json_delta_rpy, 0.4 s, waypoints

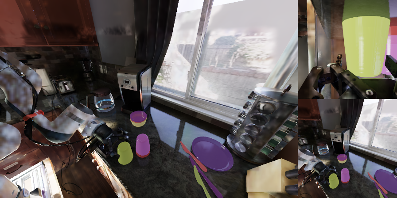R 375 -132 64, 21 -94 -28, 98 22 0, 81. Camera 218 -415 504, 67 57 -48, 65 -76 0

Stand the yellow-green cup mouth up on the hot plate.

{"arm": {"position": {"x": -0.4, "y": 0.9, "z": -0.4}, "rotation": {"roll": 0.2, "pitch": -0.1, "yaw": -0.3}, "grip": 0.47}}
